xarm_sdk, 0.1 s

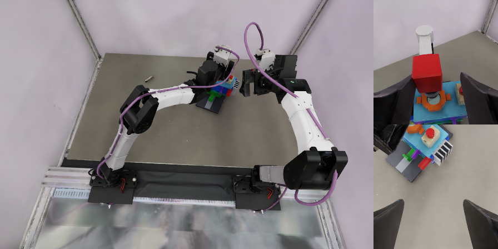R 350 -258 241, 72 27 -64, 33 -94 -3, 86. L 487 -151 232, 88 -47 -1, -47 -88 -2, 65. Camera -192 -1 869, 49 1 -87, 4 -100 2
right.set_servo_cartesian([350.1, -258.3, 241.5, -176.9, -50.4, 16.7])
right.set_gripper_position(829)
left.set_servo_cartesian([487.5, -150.7, 231.9, -122.5, -88.5, -85.6])
left.set_gripper_position(623)

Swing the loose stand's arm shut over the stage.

right.set_servo_cartesian([350.0, -258.4, 241.5, -176.9, -50.4, 16.7])
right.set_gripper_position(831)
left.set_servo_cartesian([485.2, -151.5, 240.2, -97.7, -89.2, -111.1])
left.set_gripper_position(616)
